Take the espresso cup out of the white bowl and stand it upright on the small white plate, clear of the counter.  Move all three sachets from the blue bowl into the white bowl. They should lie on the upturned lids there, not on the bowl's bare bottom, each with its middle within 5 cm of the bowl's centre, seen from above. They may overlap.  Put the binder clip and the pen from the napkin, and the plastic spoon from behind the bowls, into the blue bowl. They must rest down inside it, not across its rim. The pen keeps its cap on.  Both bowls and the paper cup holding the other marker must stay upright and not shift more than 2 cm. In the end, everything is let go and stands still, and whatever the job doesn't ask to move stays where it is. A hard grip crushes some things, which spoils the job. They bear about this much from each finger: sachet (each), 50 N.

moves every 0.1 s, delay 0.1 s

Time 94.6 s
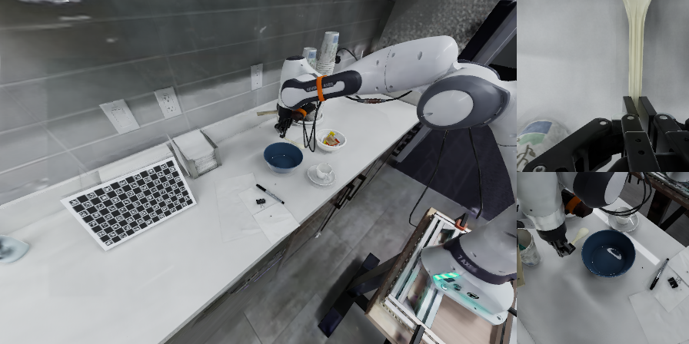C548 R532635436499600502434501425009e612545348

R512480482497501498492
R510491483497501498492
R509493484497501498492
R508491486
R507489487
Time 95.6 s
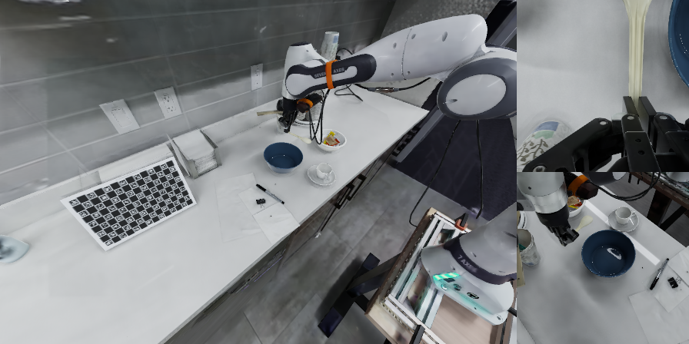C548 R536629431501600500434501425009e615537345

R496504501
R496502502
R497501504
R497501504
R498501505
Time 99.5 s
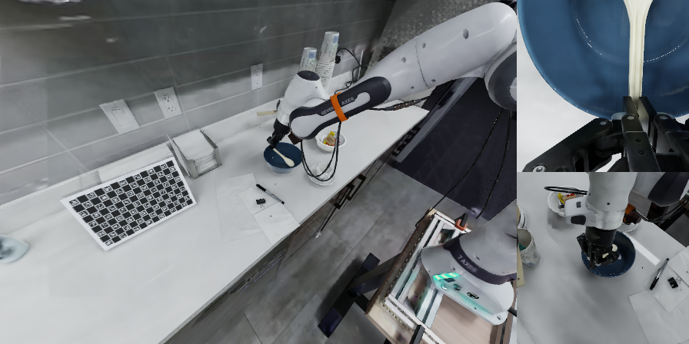C548 R517637410477596518435498424009e616525332

R504502494
R503501493
R502500494
R501498495
R502496497
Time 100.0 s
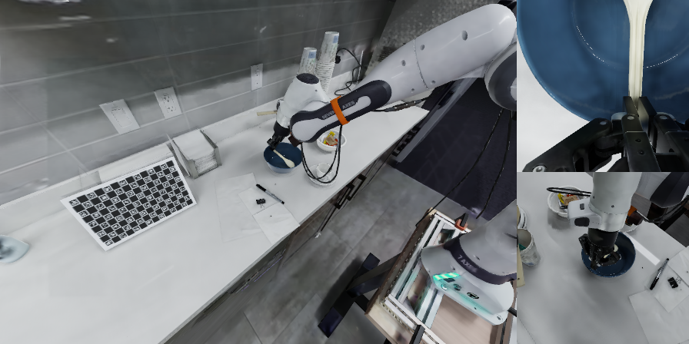C548 R517638409478596519436500423009e616525331

R503496499
R503496500
R502498500
hold
hold
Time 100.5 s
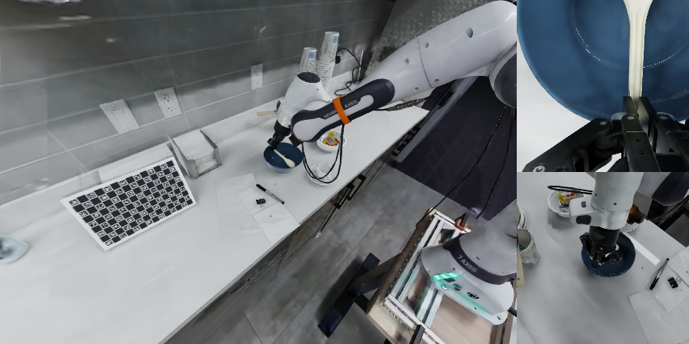C548 R518637409477595519436500423009e616524331

hold
hold
hold
hold
R499501501500500499514
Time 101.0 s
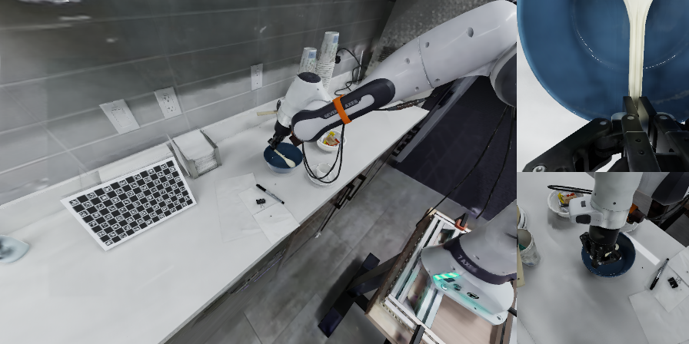C548 R518637408477596519436500424009e616524331

R500501501500500499512
R500501501500500499512
hold
hold
hold
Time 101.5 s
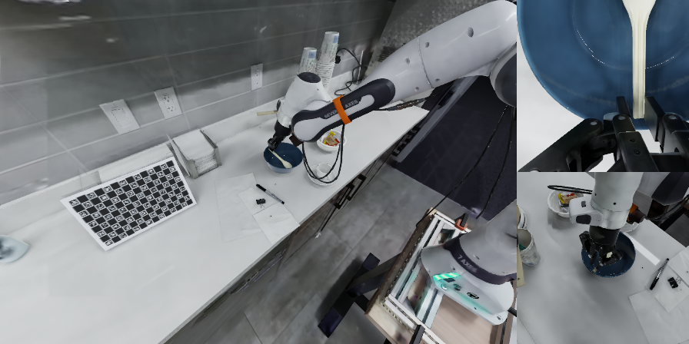C548 R518637408478596519436500423021e616524331

hold
hold
R498500502
R498500502
R498500502
R499488485499500499500
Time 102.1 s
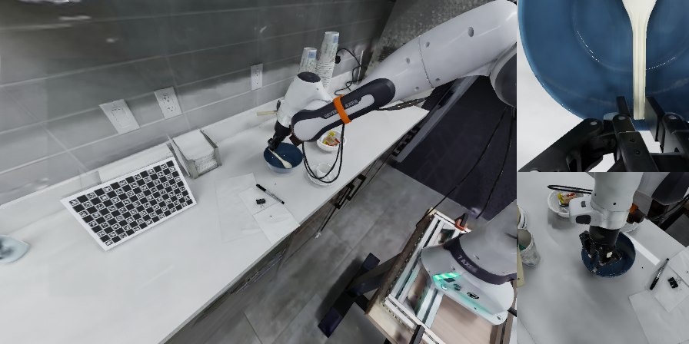C548 R518637408478596519436500423021e617523330

R499475469498500498500
R499475455497500497500
R499476445496500496500
R503483441496500496500
R507491456497500497500
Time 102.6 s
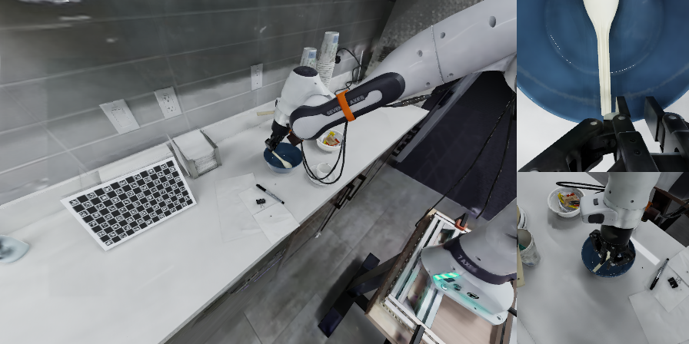C548 R515631398481597516435500424021e617521327

R509496457497500497500
R509499456497500497500
R508499450497500496500
R507498458498499497500
R506497456497499497500
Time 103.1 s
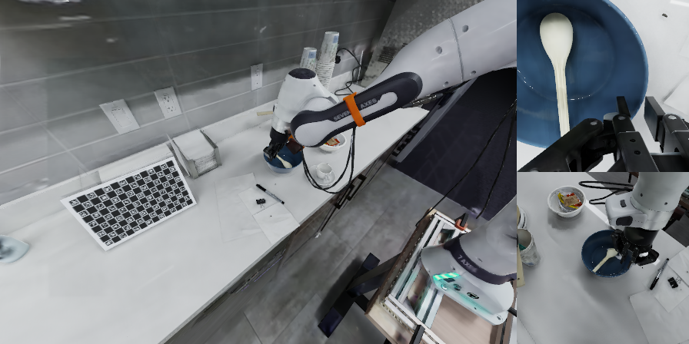C548 R515631384486598512435500424021e618517321

R506498454497500497500
R507499452496500496500
R507498460497500497500
R507498463498500498500
R507498468498500498500
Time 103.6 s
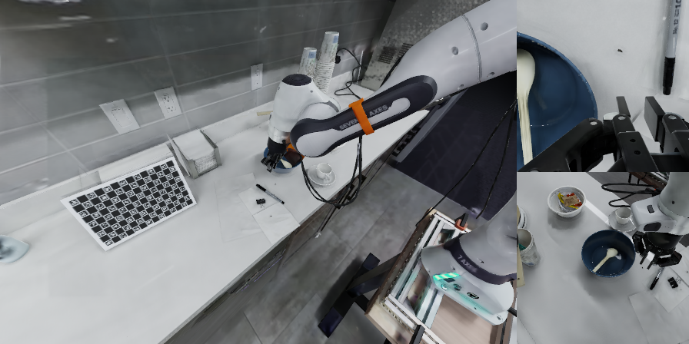C548 R514631369490599508436500424021e618516317

R508499471
R508499474498500498500
R508499477
R508498480
R507498481
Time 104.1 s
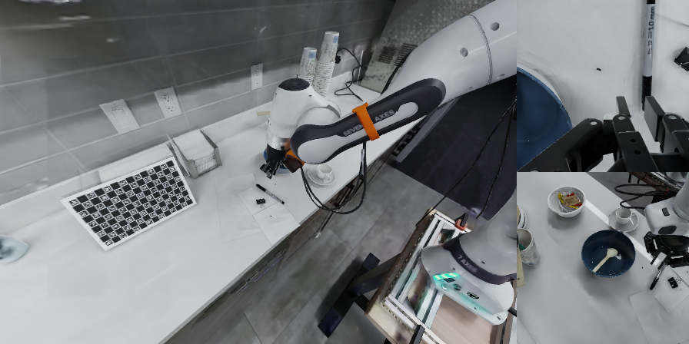C548 R514632362492599507435500424021e618515315

R507498482499499499500
R507498482
R507498482
R508497486
R508497489
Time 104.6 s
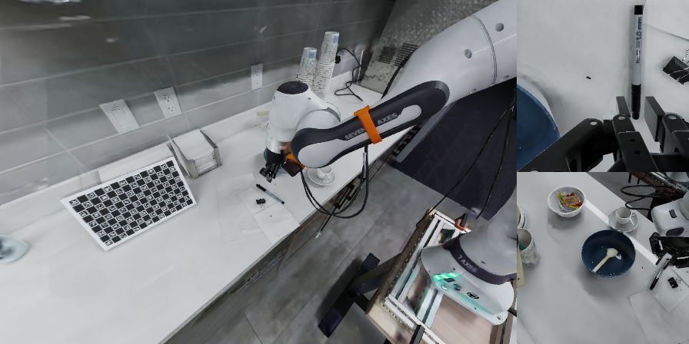C548 R513633358493600506436500424021e618515314

R509497491
R508497492
R508497492
R508497492
R507496493
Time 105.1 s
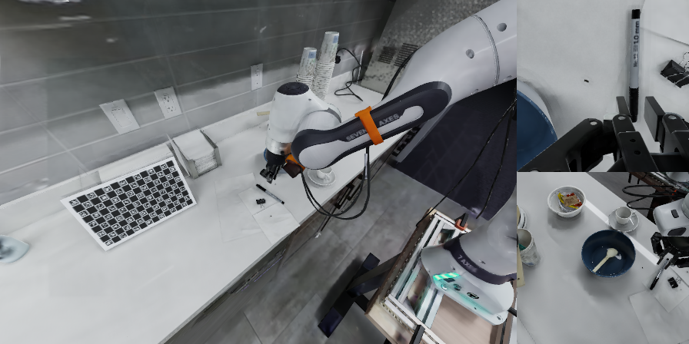C548 R514633357493600506436500423021e618514314

R505497495
R502498498
hold
R498501501
R497502501
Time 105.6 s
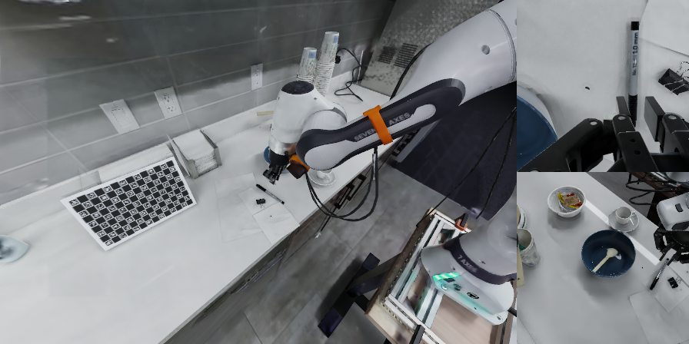C548 R516631355494600506436501423021e620513313

R497502501
R497502501
R497502501
R497502501
R498502501
R498502501
R498502501
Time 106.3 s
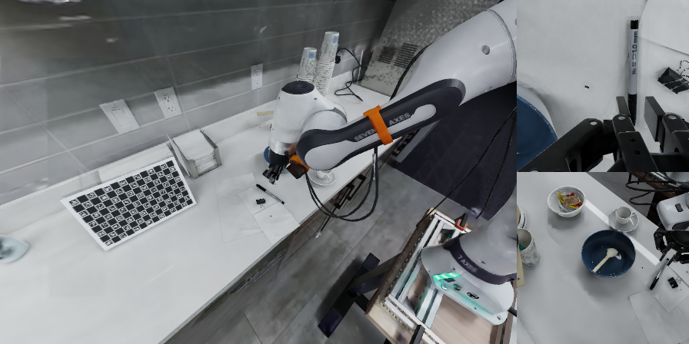C548 R516631355493600506436500423021e620513313

R499502501
R499501501
hold
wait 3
R496512499499500500506
R493524498499500500506
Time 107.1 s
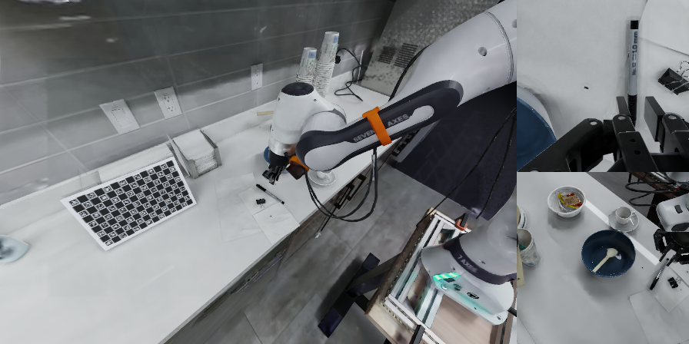C548 R516632355493600506436500423022e619514313

R494524498499500499505
R494529497
R493527498
R493525498500499500500
R494517498
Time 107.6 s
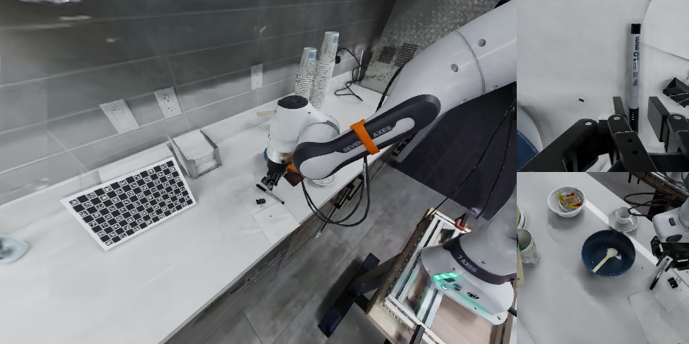C548 R515642355494600504436499423027e616516315

R495515499
R496512499
R496511499
R496510500
R497507500
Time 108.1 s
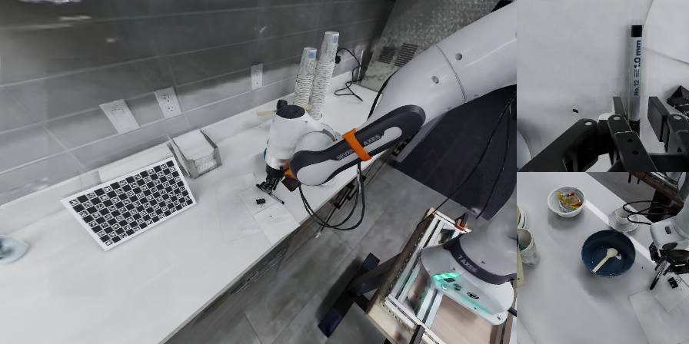C548 R514647354493600504436498423027e613519317

R497507500
R498508501
R498509501
R498508501
R498506501
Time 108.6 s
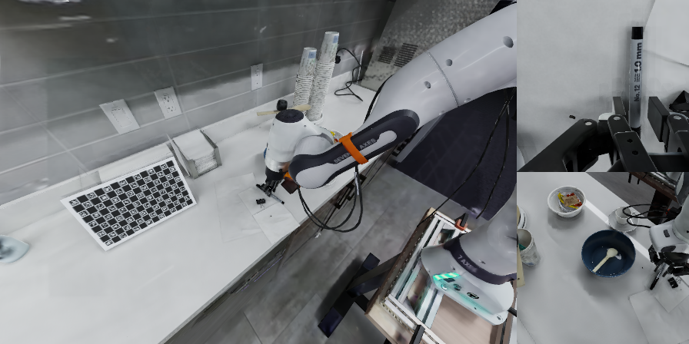C548 R514650354493600503436498423027e612520317

R498503501
R498501502
R498500502
hold
hold
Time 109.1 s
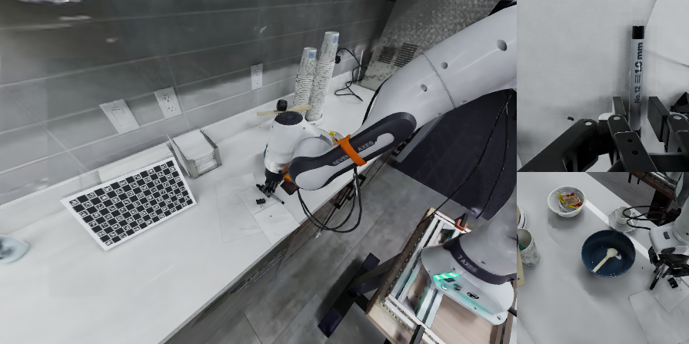C548 R513651354493600504436499423027e611521317

hold
hold
hold
hold
hold
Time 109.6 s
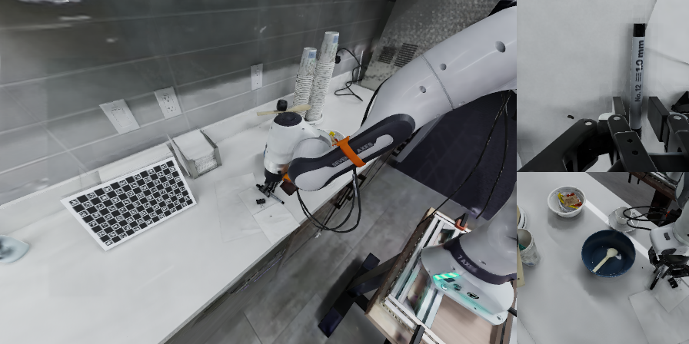C548 R513651354493600505436500423027e611521317

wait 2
R501499499500500500474
R501499499500500500474
R501499499500500500477
R501499499500500500487
R501499499500500500491
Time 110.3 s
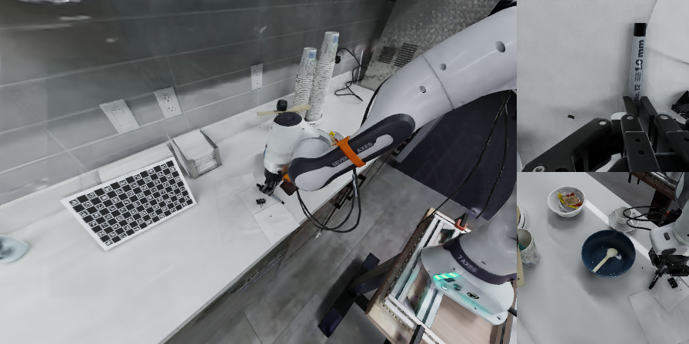C548 R513651354493600505436500423010e611521317

R501499499500500500491
R501499499500500500491
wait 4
R501488500
R502477501
R504462506499500499491
R507452510498500497491
R510447517496500495491
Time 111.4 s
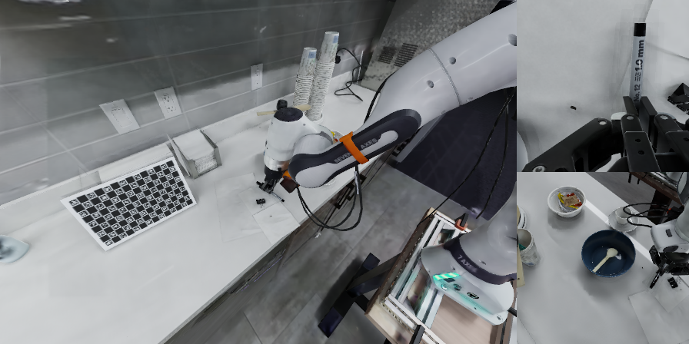C548 R513644356494600506436501423010e613519316

R512446522494500495491
R509463517494499496491
R504480509494499498491
R501494500495498500491
R499502495495498500491
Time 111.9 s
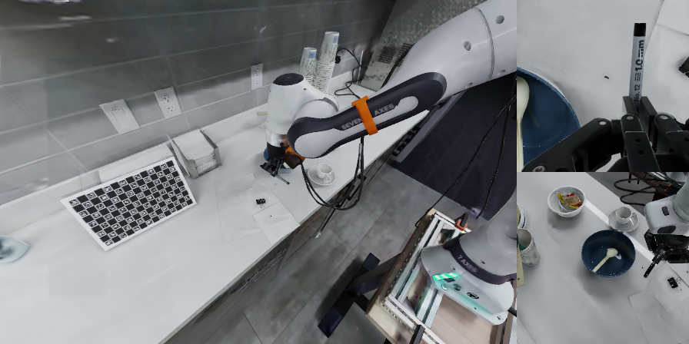C548 R517630363499600505434503425010e618515316

R498503494495498500491
R498503494495498501491
R497502496496498501491
R497501499497498501491
R498501500
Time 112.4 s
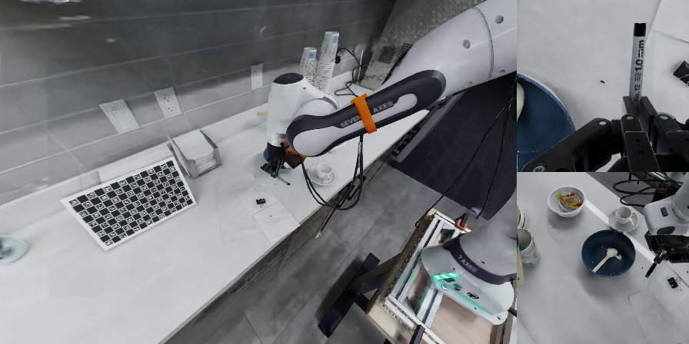C548 R517631361499600502436501423010e618515316

R498500501
hold
hold
hold
hold
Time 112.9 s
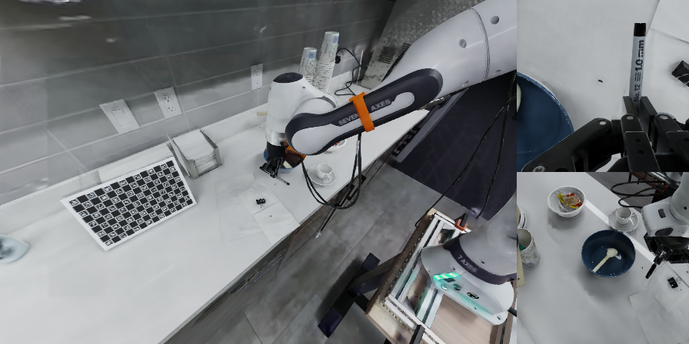C548 R516631361499600500436499423010e617516317

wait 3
R506498514499500497491
R512496528497500495491
R514494537496500495491
R515495545495499494491
R515496547495499494491
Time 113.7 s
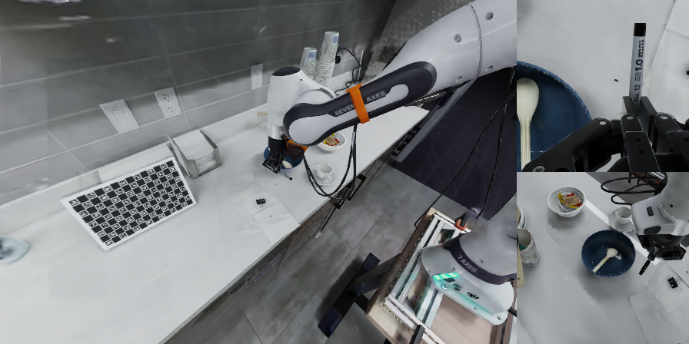C548 R520629369504600497436500423010e617518320

R513498543495499494491
R512502543495499494491
R512505544495499494491
R510506542495499494491
R507515535496499494491
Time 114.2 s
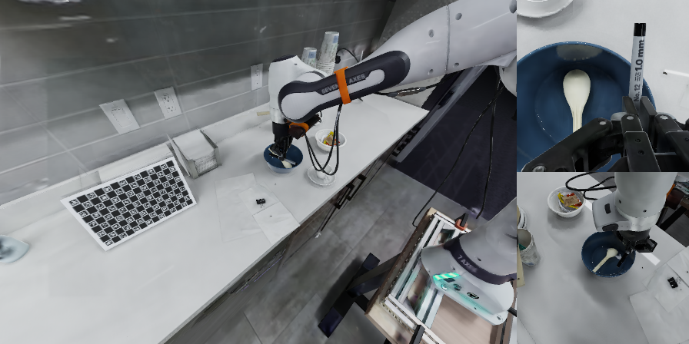C548 R527628385512599490437500422010e614523327

R503521528497499495491
R501524520498499496491
R500523516498499496491
R500516512499499497491
R499512510
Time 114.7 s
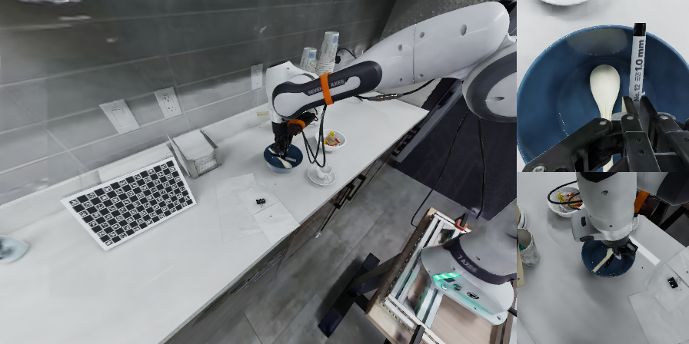C548 R529636391517597485438499421010e610531334

R499509508
R500508506
R501509505
R501506505
R500507506
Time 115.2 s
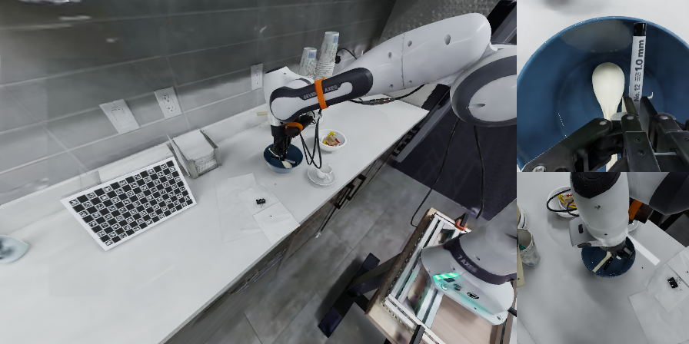C548 R529639392518597484438498421010e609534335

R500508506
R499507507
R499506507
R499504507
R499503507503500501491
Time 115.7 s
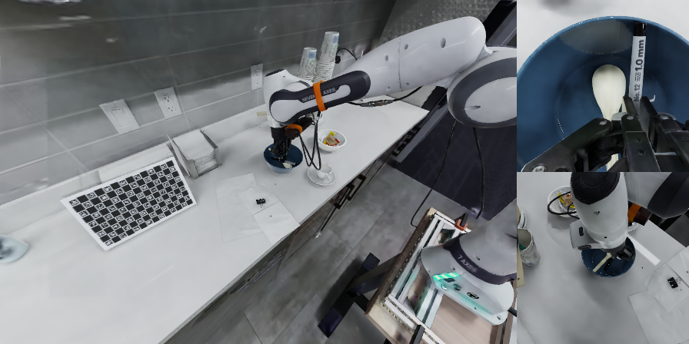C548 R529641392519597483438498421010e608535336

R498502507503500501491
R498502507503500501491
R499502506
R499502503
hold
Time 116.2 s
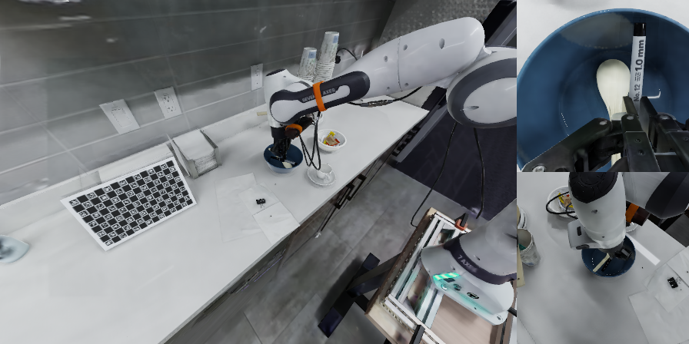C548 R529641394517597485438499421010e608535336

hold
hold
hold
R502500500
R502500500
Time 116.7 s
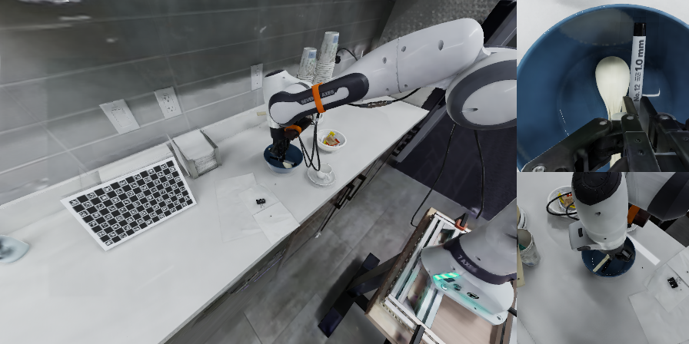C548 R528642393518597486439500421010e608535335

R502500500
hold
hold
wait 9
R501498499500500500539
R501498499500500500539
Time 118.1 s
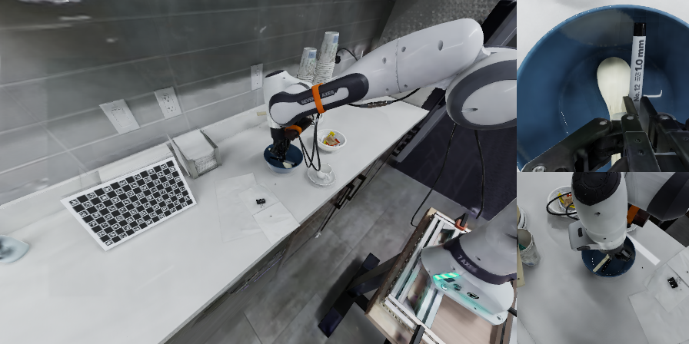C548 R529642394518597486439500421011e608535335

R501498499500500500538
R501499500500500500528
R501499500500500500518
R500500500500500500508
hold
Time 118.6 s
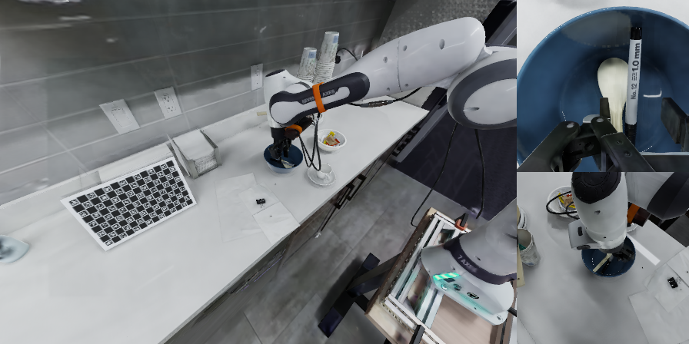C548 R529641394518597486438500421049e608534335

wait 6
R495484494501504500500
R489467487502507501500
R483465474503511502500
R480468462504514502500
R482478457504514501500
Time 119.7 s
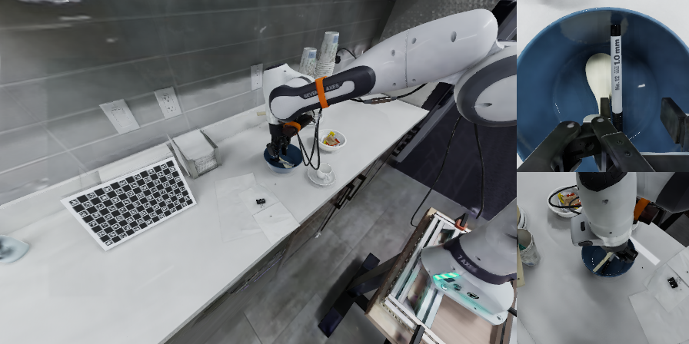C548 R524634390514598488432501426048e609531332

R482489453504515502500
R482497453504516502500
R485500456503515503500
R485501456503516503500
R484501456504516503500
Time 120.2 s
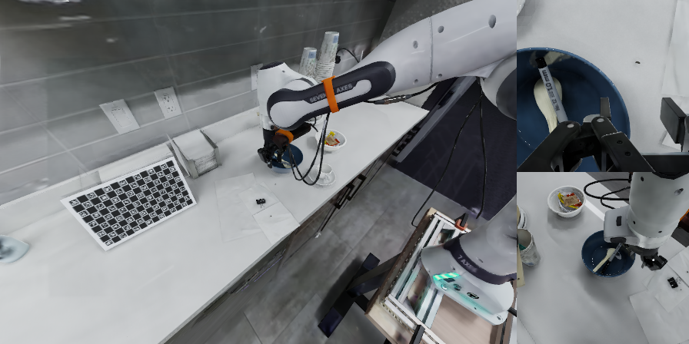C548 R517631373509599491421502439048e610525324

R485500459504516503500
R484500457504516503500
R484501458504516503500
R485501461504515503500
R491501473503511502500
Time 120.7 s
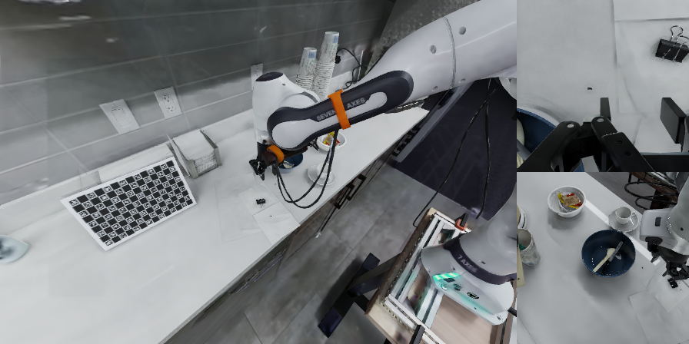C548 R510632357504600495411501454048e610521318

R493501479503510501500
R495501484502509501500
R494501487503509501500
R495501488503507501500
R495500489503506500500
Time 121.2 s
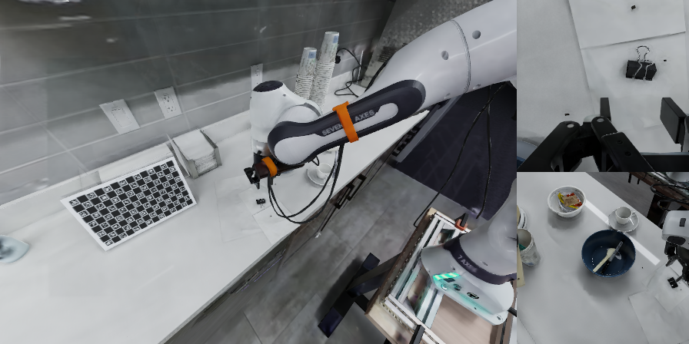C548 R506633349501600497407500463048e610520314

R497500492503505500500
R497500494503505500500
R497500496503505500500
R498500496503505500500
R498500497503504499500
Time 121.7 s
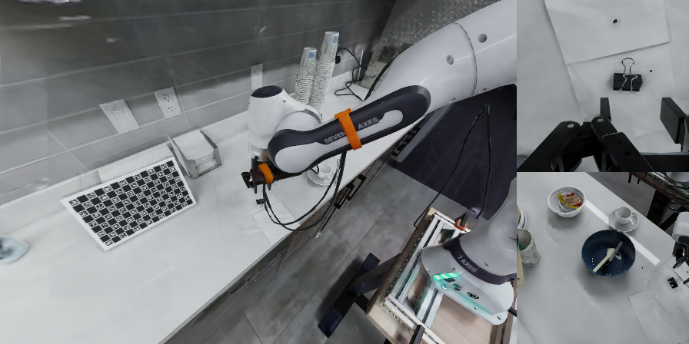C548 R505633345500600497405499468048e610520312

R500499500503503499500
R500499502503502499500
R501499504503501499500
R501499505
R501499505
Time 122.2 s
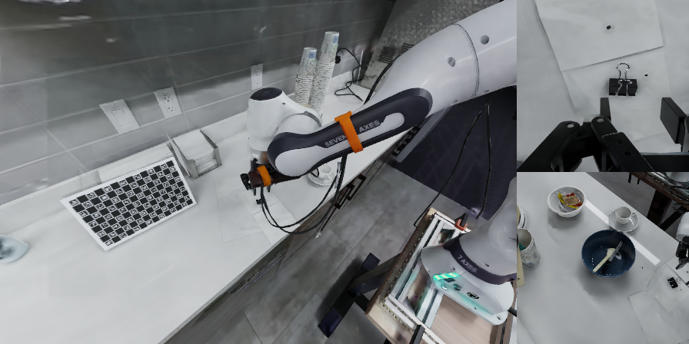C548 R504634344500600498405499470048e610520312

R501499505
R501499503
R500499502
hold
hold
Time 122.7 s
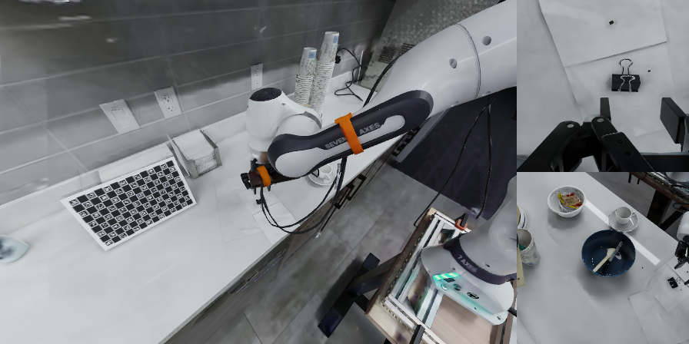C548 R504633345500600500404500470048e609520311

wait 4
R500512500499502500500
R500523500499505500500
R500532500499506500500
R498537500499507500500
R496534500499506500500
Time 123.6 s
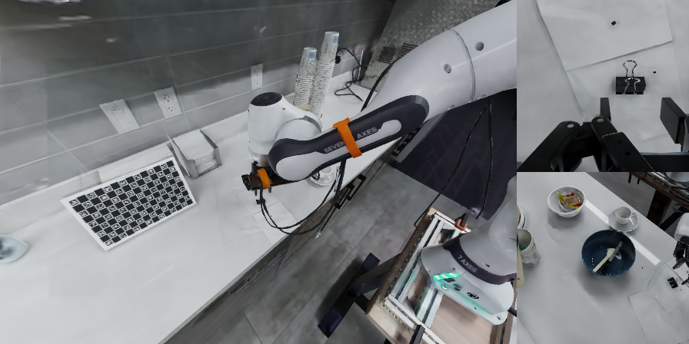C548 R505637345501600500403501474048e609520311

R495529500499504501500
R495524499
R495519499
R496516499
R496515499
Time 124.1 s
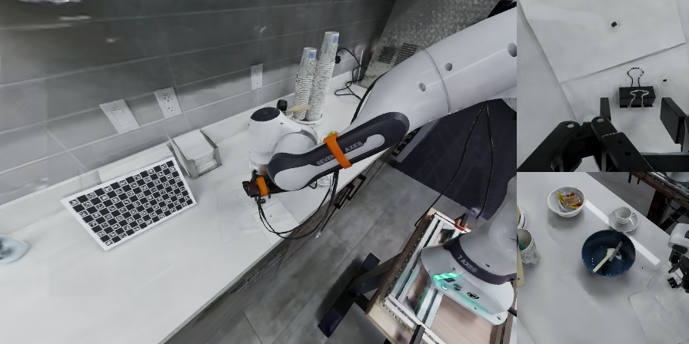C548 R505646345501600500403501478048e606523312

R496515499
R496516499
R496515499
R496513499
R496510499
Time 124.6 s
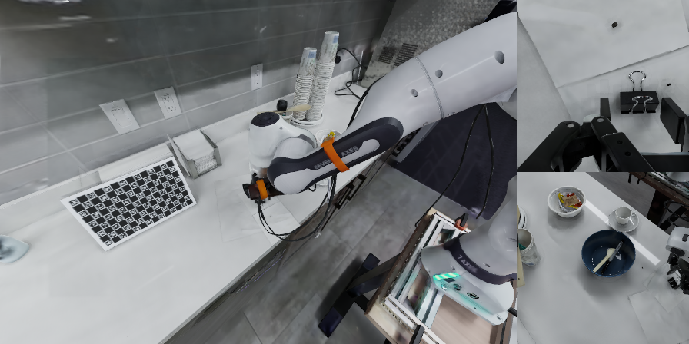C548 R505649345501600500403501478048e604525313

R496507499
R496506499
R496506499
R497506499
R497505499
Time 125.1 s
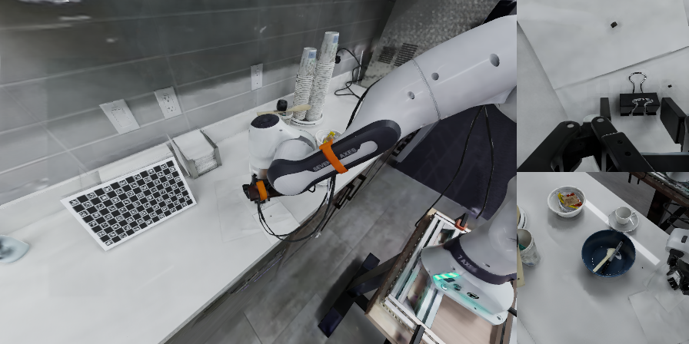C548 R505650345500600500402500478048e604525313

R498503499
R498500499
R498498499
R498498500
R498498500
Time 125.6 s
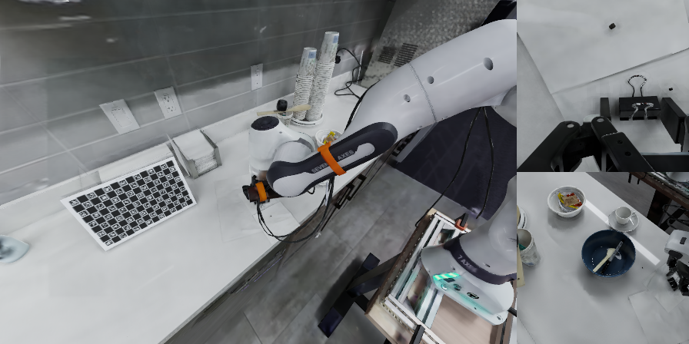C548 R505651345500600499402500479048e603526313

hold
hold
hold
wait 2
R501500500500499499470
R501500500500499499470
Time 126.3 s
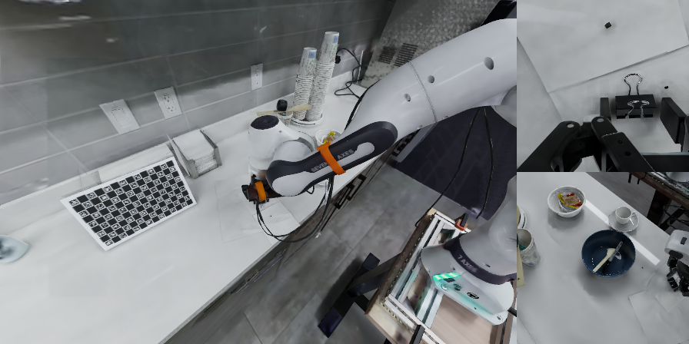C548 R504651345500600499402499479046e603526313

R501500500500499499473
R501500500500500499484
R501500500500500499486
R501500500500500499486
R501500500500500500486
